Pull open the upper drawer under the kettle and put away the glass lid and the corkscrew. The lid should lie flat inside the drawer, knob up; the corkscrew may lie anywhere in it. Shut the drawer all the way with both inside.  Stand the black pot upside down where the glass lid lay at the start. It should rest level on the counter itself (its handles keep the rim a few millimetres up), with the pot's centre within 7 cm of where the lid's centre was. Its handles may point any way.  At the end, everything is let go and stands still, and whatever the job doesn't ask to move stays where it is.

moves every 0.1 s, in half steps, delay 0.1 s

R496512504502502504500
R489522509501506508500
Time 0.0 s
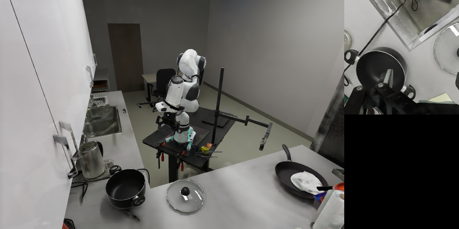C527 R489643464481598504591519464087e536553574

R474554520504514518484
R457582528506520529484
R442616541507528539471
R431638550508534547481
R427650556508536551467
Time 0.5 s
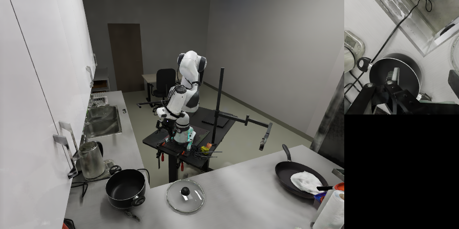C527 R483655469468594511583534456068e536552570

R427654556508536551475
R429654554508536549476
R429654550506538547486
R432658544506538545494
R434662543506540545500
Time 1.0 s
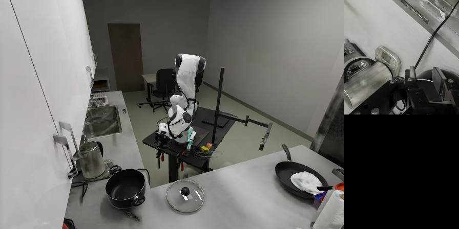C527 R469681482441576527555562444030e528552550

R435664537506540545500
R435668529506542545500
R435672531506542545500
R437672535508544547500
R446666542507532535500
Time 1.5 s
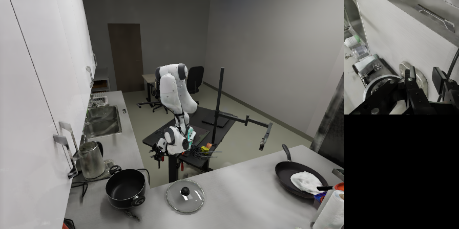C527 R457707493429555545520576438030e496565521

R454656542506520525500
R464632541505510514500
R469606539503506510500
R476572526501502508500
R481548514499500506500
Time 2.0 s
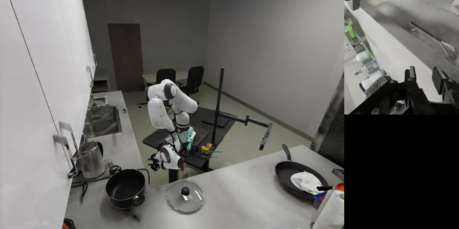C527 R451734504430546555505580440030e480589503

R486524501
R489510493
R491502489
R491500489
R491500491
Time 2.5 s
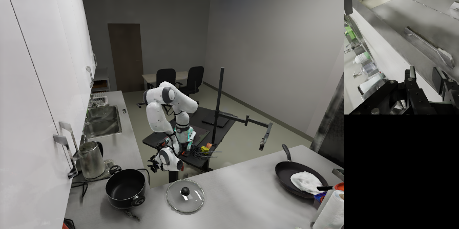C527 R450738505429545555504580440030e478594501

R493500493
R496502498
hold
hold
hold
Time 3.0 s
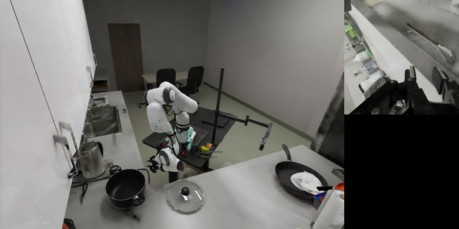C527 R449738504428544554503579439030e479595501

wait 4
R500506500
R498514500
R496534502
R496554502
R494578503
R494594503
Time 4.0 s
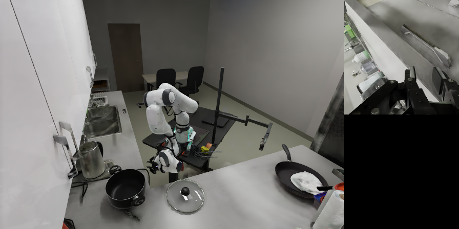C527 R448742505428544554503579439030e478598499

R488594505
R481586506
R471568510
R463550511
R461534511
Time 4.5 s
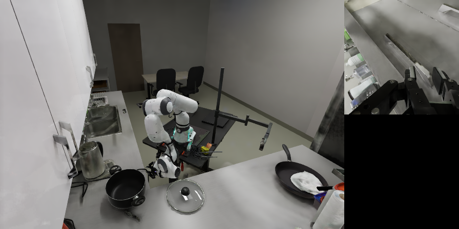C527 R445756507428543554503580440030e475611495

R463526511
R471518510
R477516508
R485512507
R490510505
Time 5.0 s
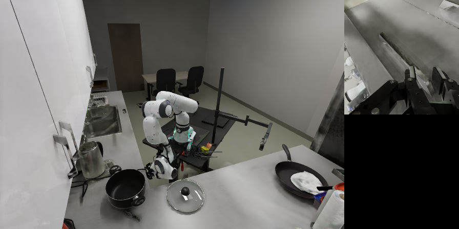C527 R439760509427543554502580440030e474614495

R494508503
R496508504
R496506504
R496506504
R496504504
R496504502
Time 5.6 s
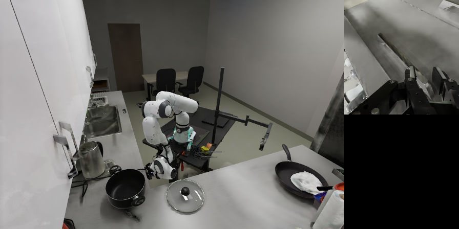C527 R438761509428543554502579439030e473615496

hold
hold
hold
hold
hold
hold
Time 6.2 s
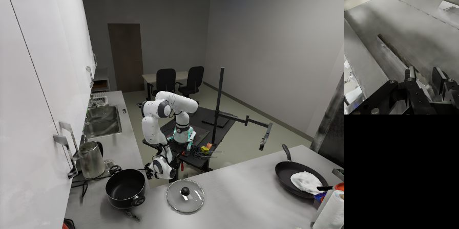C527 R438761510428544554503579439030e472615496

hold
hold
hold
hold
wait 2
R500498500500500502470
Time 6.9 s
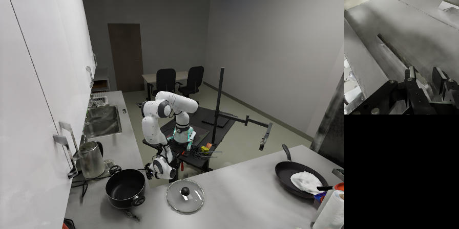C527 R438761510428544554503579439030e472615496

R500498500500500502470
R500500498500500500473
R500504496498500500476
R500504496498500500476
R500504496498500500476
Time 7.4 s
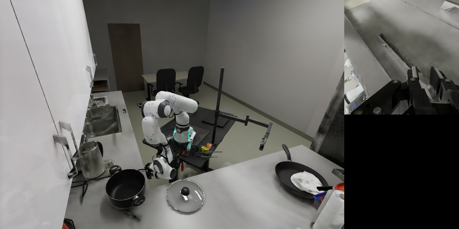C527 R438761510428543555503580440024e472615496

R500504496
R500504496
R500504496
R500504496
R500504496
R500504496
R500504496
R500504496
R500504496
R500504496
R500504496
R500504496
R500504496
R500504496
R500504496
R500504496
R500504496
R504504498498500498490
R506504499500500496490
R516504503501500490490
R526504506504500482490
R539504511506500474490
R553502515509502469490
R565502520509502465490
R576502525509504461490
R586502529508504458490
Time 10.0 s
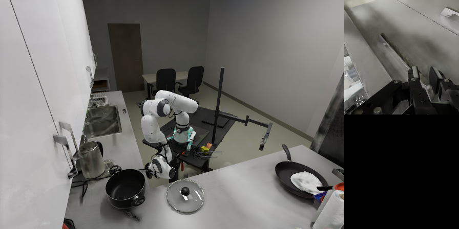C527 R439761510432547556511582444021e471613498

R594502532508504458490
R598504532510504459490
R599504535510504459490
R597504534507504466482
R583496541508504479488
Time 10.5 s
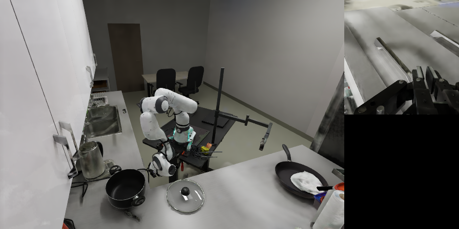C527 R449762511442557558527581447008e470609501

R562482549509504489500
R500500500500500500500
R500500500500500500500
R494498501
R501494516
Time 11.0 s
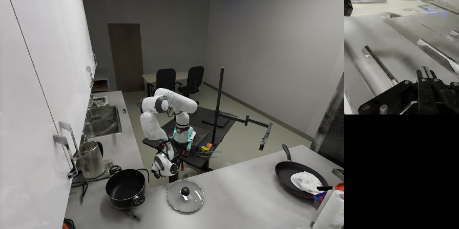C527 R455765509446562557532577445000e469609501

R504492524506500501500
R504490526508498501500
R504488526508498503500
R502488526508498503500
R502488526506498503500
R500486522506498503500
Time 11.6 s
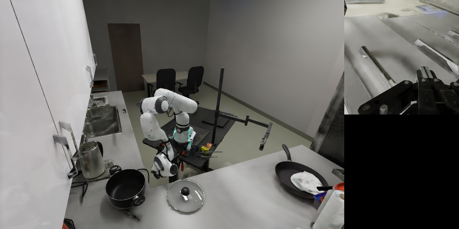C527 R456766509447563557532577445000e469610500

R499486516
R497486506
R498488500
R498490496
R498492498
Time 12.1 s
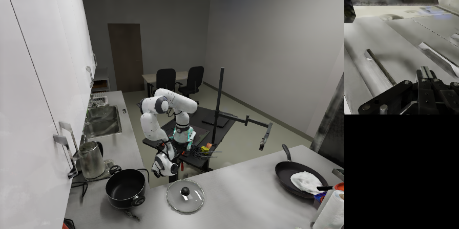C527 R456765512446561558532579447000e470610500

R498494498
R498496500
hold
hold
R504502502
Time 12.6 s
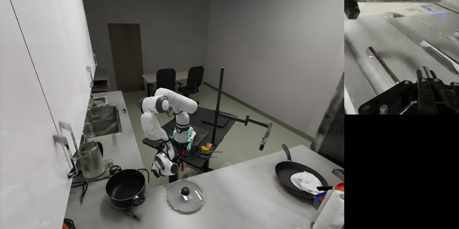C527 R455764512445561558532579447000e470609500

R504502502
R502500502502498498500
R498500502506496497500
R492494503515486491514
R486490505523476486500
R479484506534464481506
R475480506538456479500
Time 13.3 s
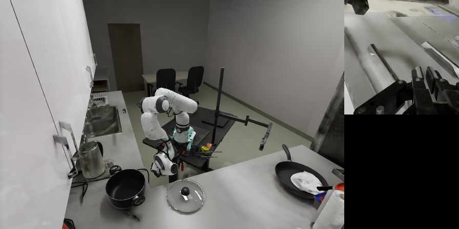C527 R454763513444559558539581455013e470609500

R473476506542452478500
R470476503542448476505
R468476503544446476510
R468474503544446476508
R470476503540450477506
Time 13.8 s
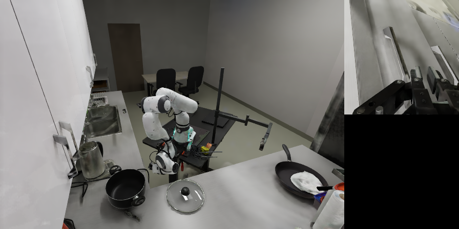C527 R450759515436553556559580491017e473607499

R474478502536454479500
R478484500527464484500
R482486498521474488500
R486492495513482493500
R491494493506488497500
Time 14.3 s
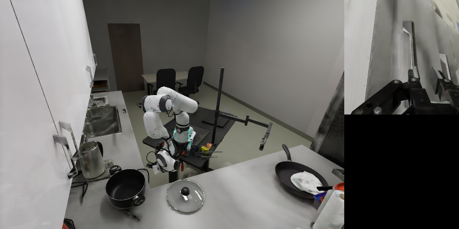C527 R447756516431551552567572519022e474605498

R493498491502492498500
R493498491502492500500
R493500491500494500500
R493500491500494500500
R494500496
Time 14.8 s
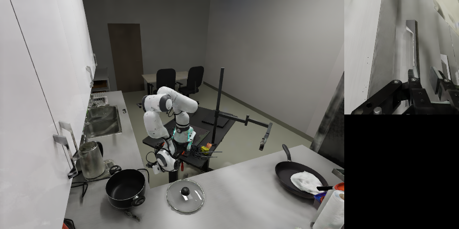C527 R446756516430550551567571522022e474605498

R496500498
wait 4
R500500502
R498502502
R494504505500500502500
R489508507500500504500
R485512513497500506500
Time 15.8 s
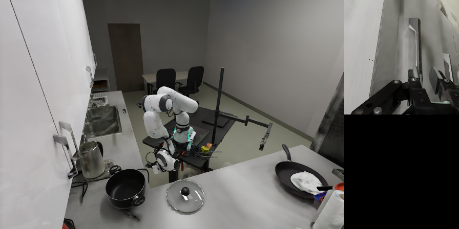C527 R445756516429550549566571524022e474605498

R483518515497502508500
R483522517495502510500
R483528517495502510500
R485530515495502510500
R485532511495502510500
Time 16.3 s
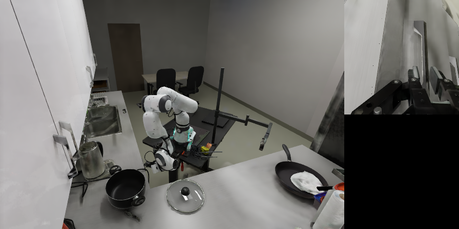C527 R441756518427548549564573524022e474606498

R490530505493502507500
R492528501493502507500
R496524500496502506500
R498522498496502506500
R500522496496502506500
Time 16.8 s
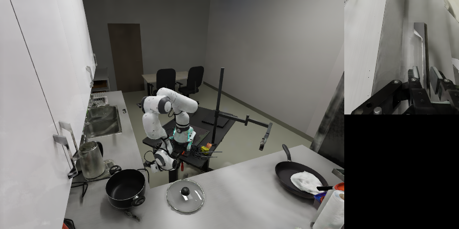C527 R440757520426547548563574524022e473608498

R500522496496502504500
R500522496
R500520496
R500514498
R500508498
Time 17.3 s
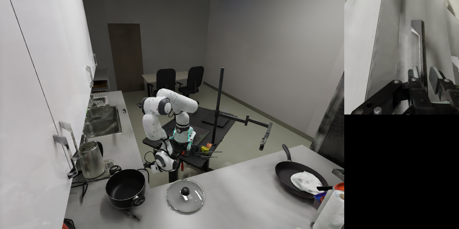C527 R440759520426547548562576522022e473609498

R498502500
hold
R498496500
R500496500
R502496500
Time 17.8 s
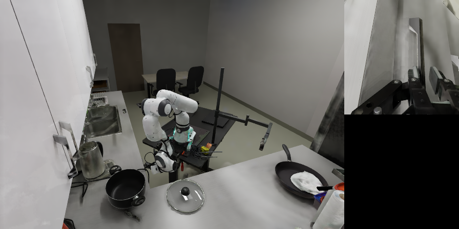C527 R439760520426546548561576522022e473611497

R502496500
R502496500
R502496500
R502496500
R502496500
R502496500500500500478
R502496500500500500478
R502496500500500500482
R504500500500500498489
R504500500500500498489
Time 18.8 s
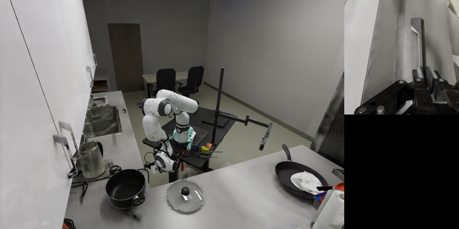C527 R439760519425546548561576522011e473611497

R504500500500500498489
R504500500
R504500500
R504500500
R504500500
R504500500
R504500500
R504500500
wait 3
R504500500
R504500502502500498490
R512500503503500494490
R518500506505500490490
R525500508505502488490
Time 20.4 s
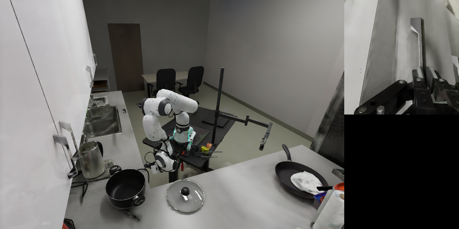C527 R440760520426547548562575522011e473610497

R531500511505502484490
R537500513508502481490
R539500513510504477490
R543500516510504475490
R543500516510506473490
